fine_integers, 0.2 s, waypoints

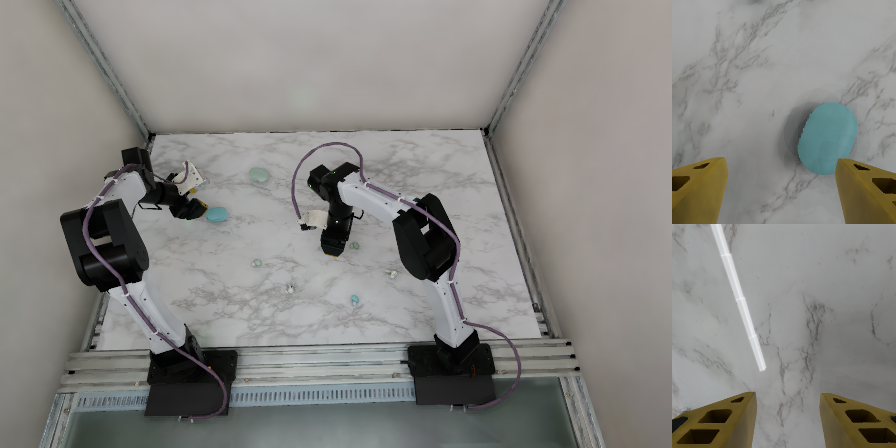R 290 -33 51, -20 11 -97, 95 -23 -22, 38. L 433 339 75, 39 -46 -80, -83 -55 -9, 60. Camera -147 -17 938, 50 -2 -87, -3 -100 1
28990,-3325,5142,-23048,-18067,1311,3832,43315,33913,7522,24315,-13549,8730,6003

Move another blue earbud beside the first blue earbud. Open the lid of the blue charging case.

26978,-4949,7611,-19917,-20462,239,3896,41236,32100,5792,22022,-14122,8285,5990
